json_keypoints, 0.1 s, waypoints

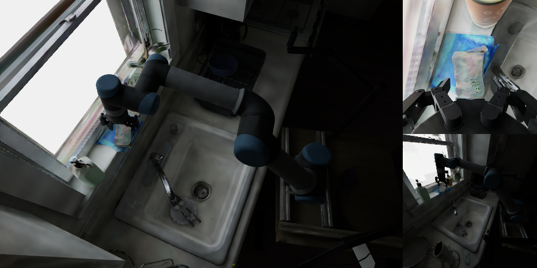R 821 -24 327, 14 1 -99, -99 -6 -14, 76. Camera 450 453 1249, 5 -45 -89, -100 -6 -2
{"arm": {"points": [805.0, -25.2, 445.5, 868.7, -21.4, 333.1, 773.9, -26.7, 320.1]}}

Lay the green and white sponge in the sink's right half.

{"arm": {"points": [806.1, -23.4, 427.3, 869.8, -19.4, 315.0, 775.1, -24.8, 301.9]}}
